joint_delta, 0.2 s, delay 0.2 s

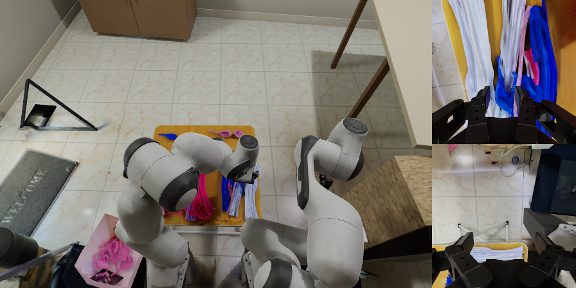R joints -14 -47 -19 -155 -14 108 23, 249 -389 307, -1 2 -100, -100 2 1, 85. L joints -26 7 -18 -144 4 150 95, 331 -118 97, 0 0 -100, 15 99 0, 36. Camera -198 -19 1247, 53 2 -85, 2 -100 -1

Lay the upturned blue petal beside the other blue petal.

L500502500504501498500499
